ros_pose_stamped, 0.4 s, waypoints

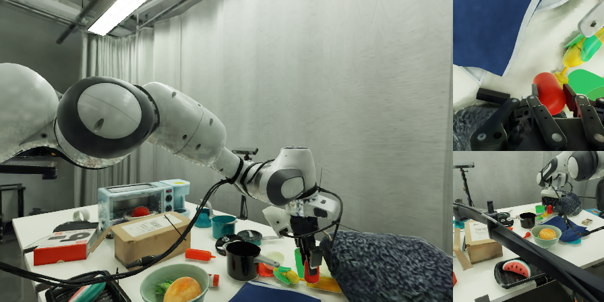R 806 -145 86, 20 -4 -98, 64 76 10, 40. Camera 192 -406 429, 72 69 -3, 69 -72 1
pose: {position: {x: 0.8056, y: -0.1451, z: 0.0856}, orientation: {x: 0.345, y: 0.933, z: 0.015, w: 0.102}}
gripper: {position: 0.0402}

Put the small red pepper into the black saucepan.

pose: {position: {x: 0.7928, y: -0.1434, z: 0.1021}, orientation: {x: 0.342, y: 0.936, z: 0.014, w: 0.085}}
gripper: {position: 0.0000}
